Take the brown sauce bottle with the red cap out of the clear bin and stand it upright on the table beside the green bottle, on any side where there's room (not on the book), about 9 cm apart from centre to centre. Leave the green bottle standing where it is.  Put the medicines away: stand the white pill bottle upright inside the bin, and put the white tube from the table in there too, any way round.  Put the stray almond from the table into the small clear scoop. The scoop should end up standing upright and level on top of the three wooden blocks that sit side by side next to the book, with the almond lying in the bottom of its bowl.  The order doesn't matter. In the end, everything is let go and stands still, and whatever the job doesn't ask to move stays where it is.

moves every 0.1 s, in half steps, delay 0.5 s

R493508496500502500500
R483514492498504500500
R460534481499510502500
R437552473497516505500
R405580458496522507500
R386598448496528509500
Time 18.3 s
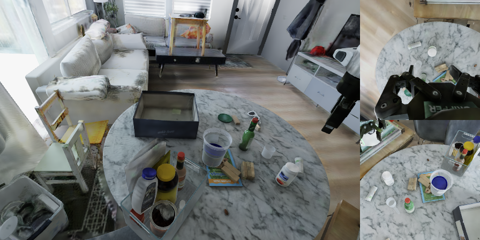C537 R618574357517598512431520430088e663486246

R374612443494532510460
R369618440495534512460
R367620441495536512460
R367620441495536512460
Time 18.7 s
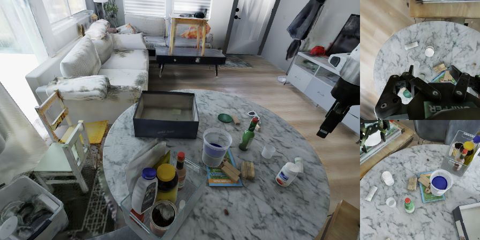C537 R612580354516598510427519434088e662485248

R367622439494536510469
R365622439494538510479
R365624439495538512489
R365624441495538512500
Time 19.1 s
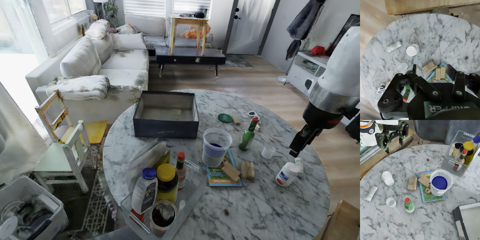C537 R593596345512599506418514445065e655482256

R373618447494534510500
R381610454494532510500
R399598466494528508500
R418588477496524507500
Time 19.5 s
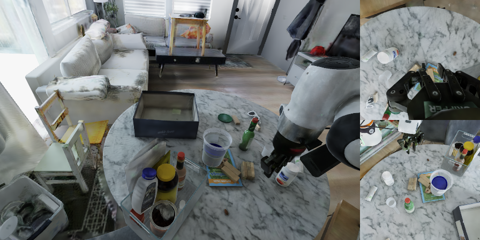C537 R575613335507600504409508459034e643481268

R442568490497518505500
R463550499499512502500
R476530504500508502500
R483514506
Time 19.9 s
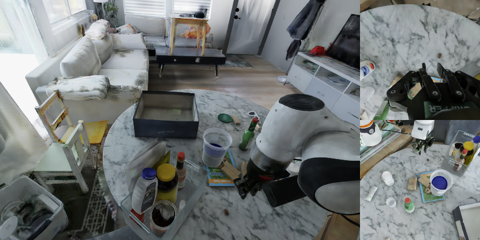C537 R559629326502600502404503473034e629483280

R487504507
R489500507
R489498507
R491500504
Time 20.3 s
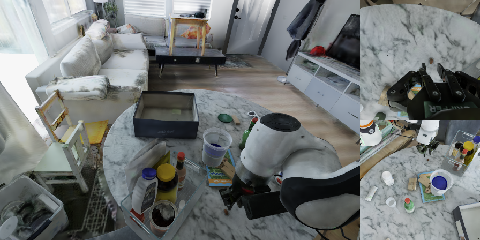C537 R553638324501600500402501480034e621486288

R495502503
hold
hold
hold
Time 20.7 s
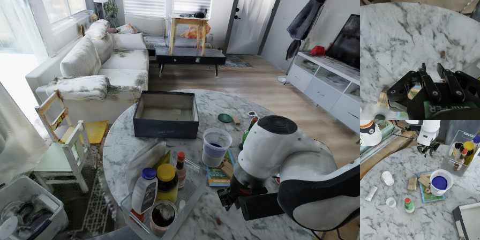C537 R552639325500600500402500481034e620487289

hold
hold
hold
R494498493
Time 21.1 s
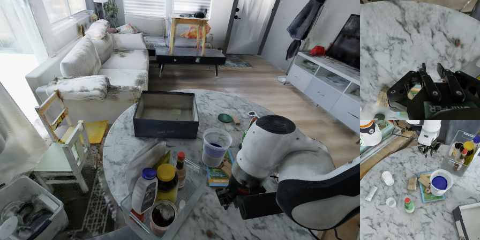C537 R552639325500600501402500481034e619487289

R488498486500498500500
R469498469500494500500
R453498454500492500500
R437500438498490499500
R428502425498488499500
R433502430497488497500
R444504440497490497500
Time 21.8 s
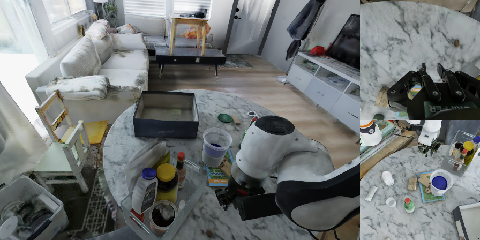C537 R550639324500600501402500480034e618487289

R461502458499494496500
R475502473499496496500
R490502486
R498500492
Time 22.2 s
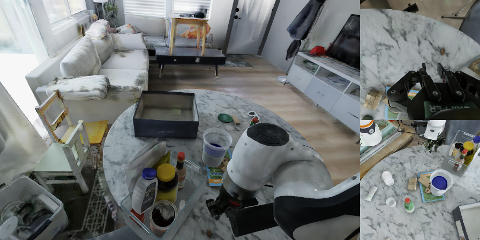C537 R540639314498600501403499474034e615488288

R503500497
R505498497
R505498497
R505498497
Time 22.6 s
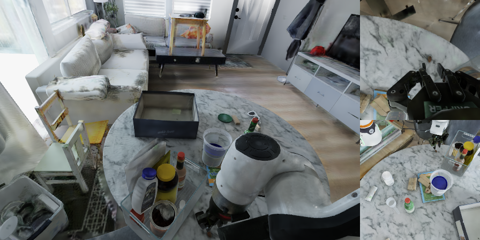C537 R534639309498600501404498472034e612489288

R503498497
hold
hold
hold
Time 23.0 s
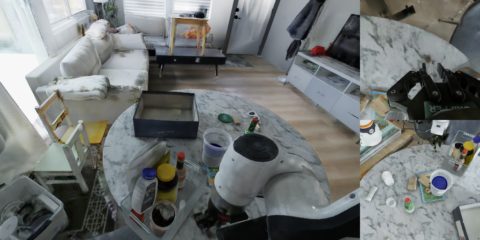C537 R534639309498600501404499472034e612490288

hold
hold
hold
hold
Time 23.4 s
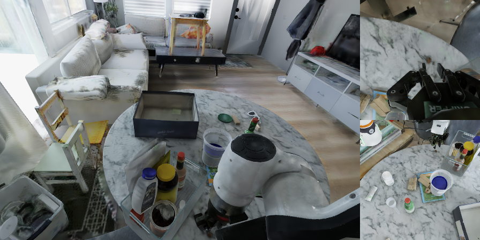C537 R534639308500600500404500471034e612490288

hold
hold
R500508500
R500516500
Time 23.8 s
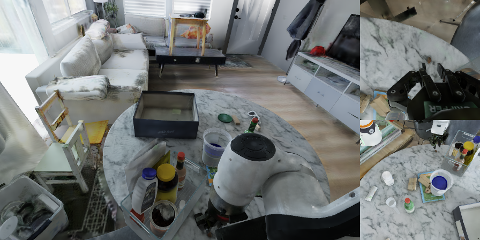C537 R535639309500600500404500472034e612490288

R498536500500502500500
R496552501500504500500
R492558502
R488558503
R486548501
R486538501
R486524501
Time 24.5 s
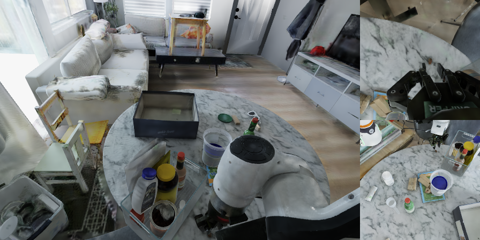C537 R536641308501600501404502472034e610491290

R486514501
R488508501
R488504501
R490504501
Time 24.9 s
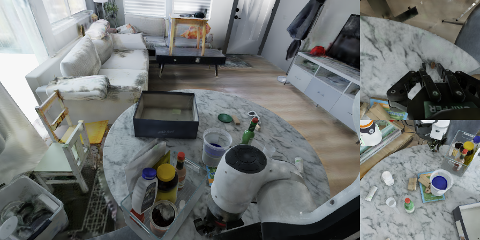C537 R536648308502600500404502473034e606494293

R490504501
R494504500501502504466
R496504501500502502466
R498504500500502500469
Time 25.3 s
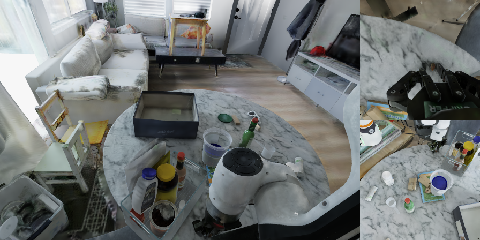C537 R535650308502600500404502473034e605495293

R500502500500500500479
R500500500500500500489
R500500500500500500490
R500500500500500500490
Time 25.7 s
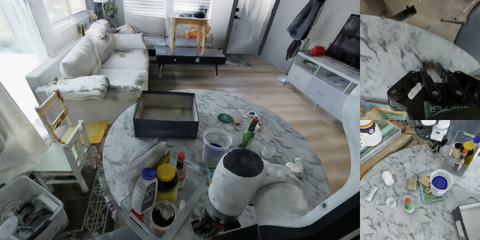C537 R534650309500600500404501473021e604495293

R503490503
R506482507
R528468530
R550456551
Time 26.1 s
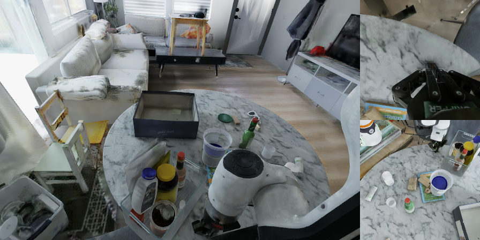C537 R534650309500600501404500473010e605495293

R585446584
R614442601
R636442612
R646444612
R648448611
R647450609
R644452606
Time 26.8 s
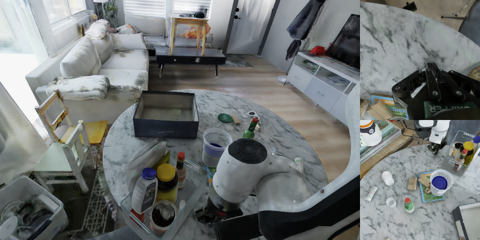C537 R540647320499600501403500475010e609493294

R640454605
R638456603
R636456604496496499490
R632458605496496499490
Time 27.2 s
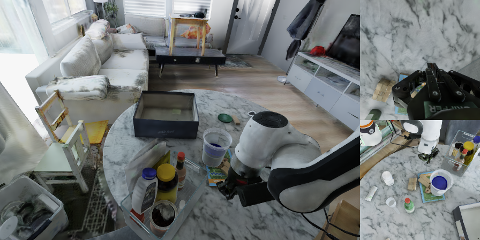C537 R558641340500600502403500475010e619489295

R626456608494496500490
R621460610494496501490
R617462613494496501490
R607476605494496501490
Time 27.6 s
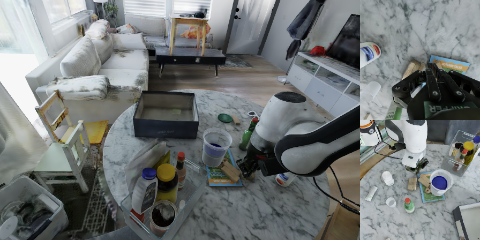C537 R579636359500600503403501475010e627487296

R597490599492496502490
R573514578493496504490
R555532562493496504490
R530538536493496504490
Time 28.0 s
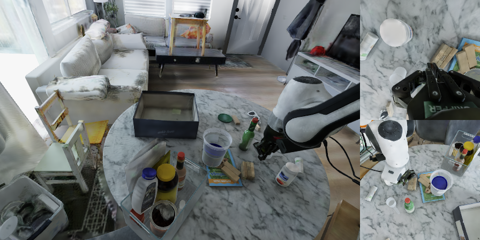C537 R598631377501600503403502475010e632486298

R509538518493496504490
R496524507495496505490
R493512504497496505490
R493502504499496504490
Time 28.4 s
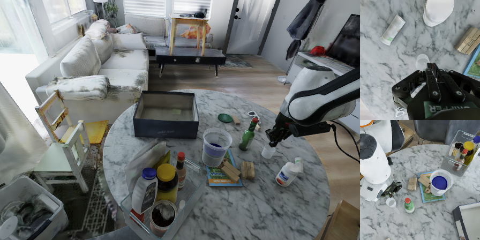C537 R613630391502600503403503475010e634488303

R492498502499498504490
R492496502499498504490
R494498500499498504490
R494498500
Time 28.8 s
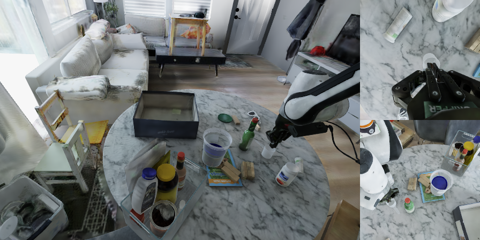C537 R615635393503600500403503475010e633491308

R496498499
hold
hold
hold
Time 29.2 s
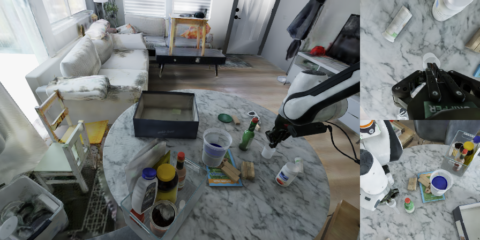C537 R615635394502600501403502474010e633491309

hold
hold
hold
hold
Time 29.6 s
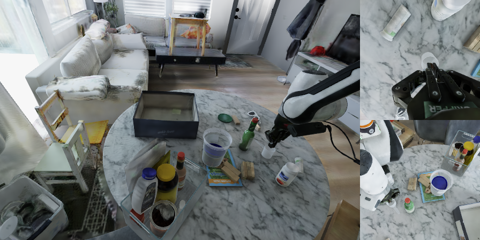C537 R614635394501600500404501474010e633491309

R499504502500500502490
R498510507502500501490
R498518507
R498526509
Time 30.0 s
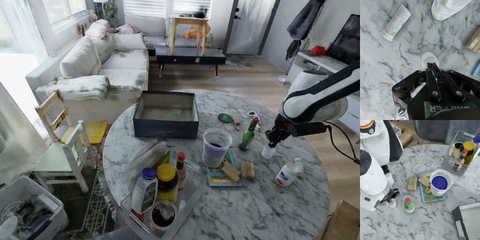C537 R614635394500600500404501474010e633491309

R499532504
R502534500500500500490
R502526500
R500516502
R500508506
R498504507
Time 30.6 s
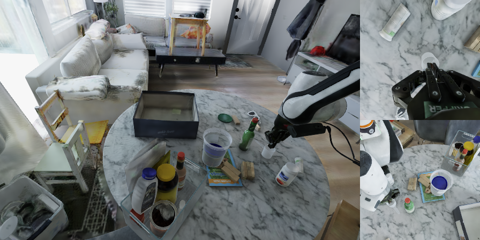C537 R614637394500600500404500474010e633492310

R500504506
R500504506
R499504504
R500504502
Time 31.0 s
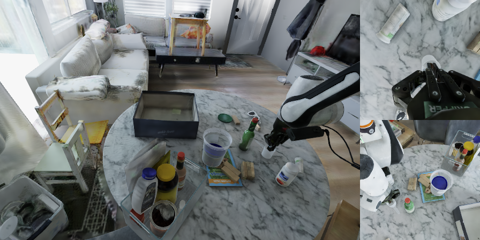C537 R614640393500600499403500474010e633493312

hold
hold
hold
hold
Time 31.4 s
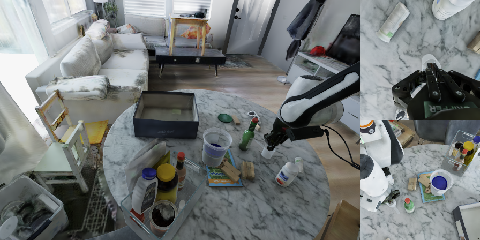C537 R614640394500600500403500474010e633493312

hold
R500498500500500500514
hold
hold
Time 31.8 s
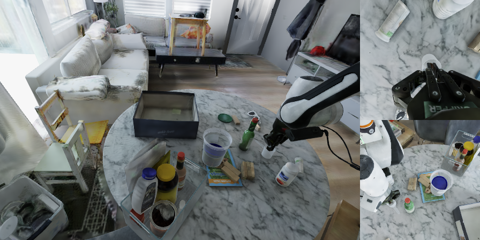C537 R614640394500600500404500474010e632493313

R500498500500500500496
R502488493498500499500
R503476487495500497500
R503466487495500497500
R503456487
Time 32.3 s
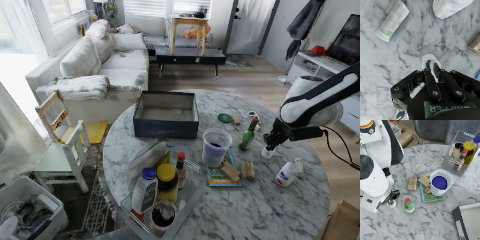C537 R614640394500600501404500474016e632493313

R501458496
R500500500500500500500
R500500500
R501506498
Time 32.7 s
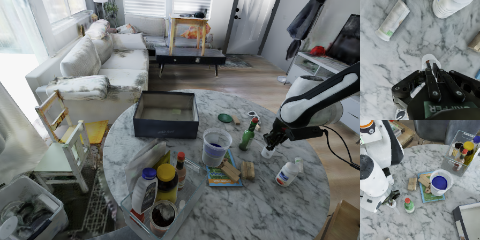C537 R614640394500600500404500474012e633493312

hold
hold
hold
R500488500
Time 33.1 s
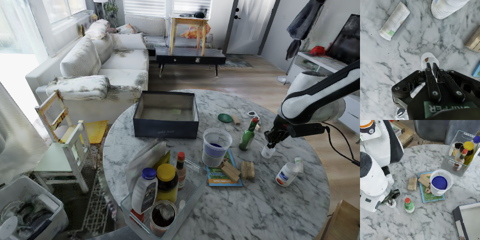C537 R614637394500600500404500474012e633492310

R501476498
R501474498502500500540
R501476498500500500540
R503480495500500498540
R502484493500500498540
R504486491498500499533
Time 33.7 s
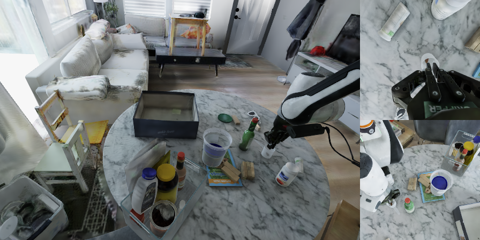C537 R614637394500600500404500474012e633492311

R504486491498500499523
R504488491498500499514
R504490491
R502494493
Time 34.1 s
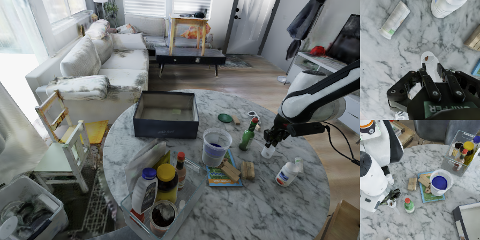C537 R614636395500600501404500474043e633492310

R502498493
R500502494
R501504496
hold
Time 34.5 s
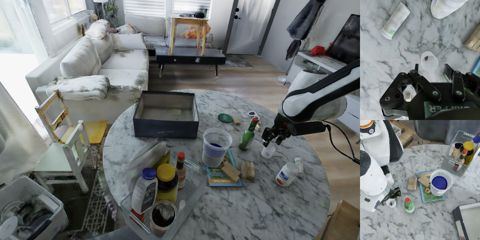C537 R614634395500600500403500474066e633491309

hold
hold
hold
R501512504
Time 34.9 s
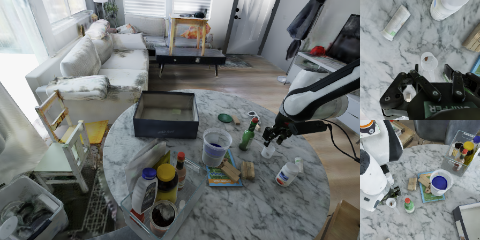C537 R614634394500600500404500474066e634491308

R499526504
R500544506
R499562511
R497564513
R498562515
R496544516
R494528518
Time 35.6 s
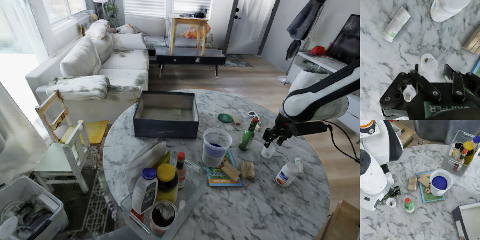C537 R614635393500600499404500473066e633491309

R492518518
R493512520
R493512520
R492512517
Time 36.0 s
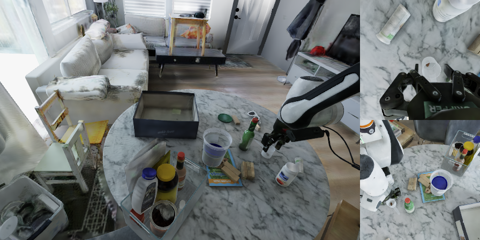C537 R615642392501600499404501474066e632493312

R495512512502500500460
R495508505500500500460
R496504501500500500460
R498500499500500500460
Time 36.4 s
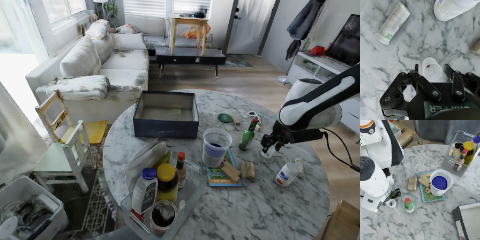C537 R615643393501600500404501474066e632494314

R498496499500500500460
R499498496500502500460
R500498498500502500460
R501498498
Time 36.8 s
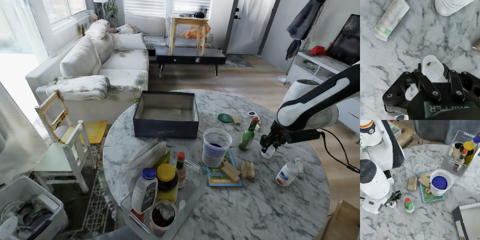C537 R614645395501600500404501473045e631495316

hold
hold
hold
R501486498
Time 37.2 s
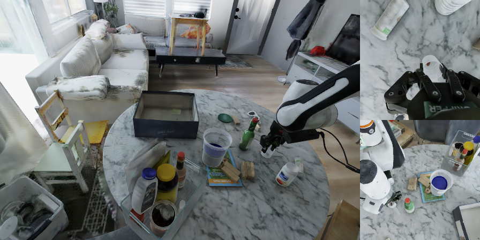C537 R614644395501600500404501473045e631496316

R501474498
R501450498
R501428496
R502426491
R503432489
R507454486
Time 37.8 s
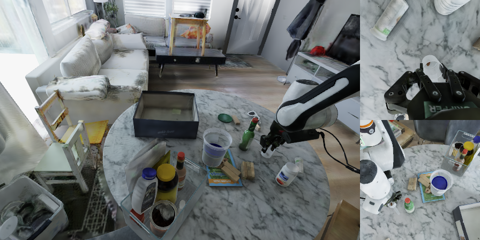C537 R614644395501600500403501474045e631495315

R508474483
R510488483
R510492483
R510494483
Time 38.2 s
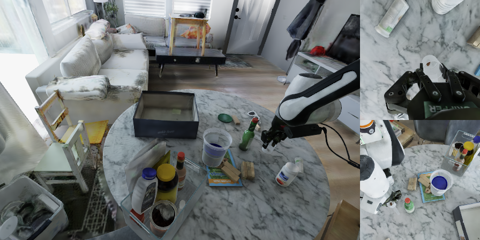C537 R613636396500600502403500474045e632493312

R509492487
R506492490
R503492495
R501496498
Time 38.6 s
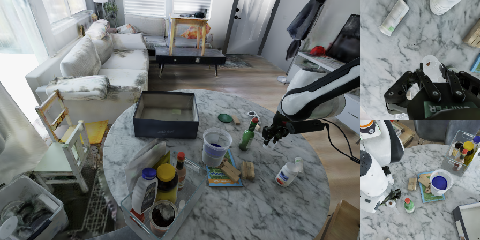C537 R613634396500600501403500474045e633491309

hold
hold
hold
hold
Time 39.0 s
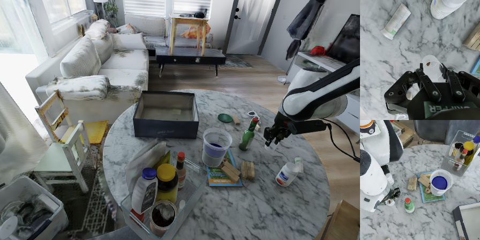C537 R614633395501600500403501474045e633491308

hold
R499490502
R499478502
R499444502
R499410502
R496366501
R494332500
R478328487
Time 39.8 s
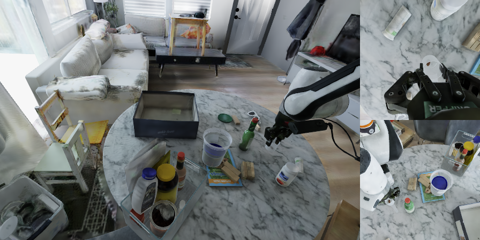C537 R614632394501600500403501474045e634490306

R466334473
R441384453
R420430438
R397498419
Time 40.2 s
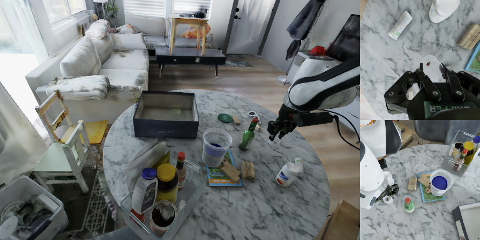C537 R614618394501600500403501474045e636486299

R385548405
R387592403
R393616410
R418638436
